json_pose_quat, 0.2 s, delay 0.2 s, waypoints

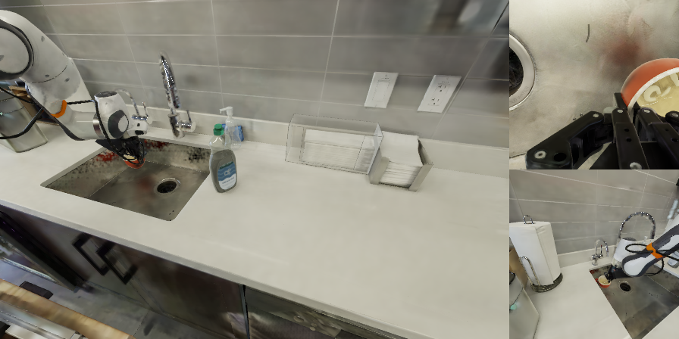R 679 191 -85, 14 11 -98, 21 97 13, 7. Camera 71 -579 482, 75 24 -61, 30 -95 -2
{"arm": {"position": [0.679, 0.191, -0.085], "rotation": [0.064, 0.111, 0.990, 0.061], "gripper": 0.007}}

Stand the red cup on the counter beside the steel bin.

{"arm": {"position": [0.635, 0.198, -0.005], "rotation": [0.063, 0.114, 0.989, 0.064], "gripper": 0.000}}
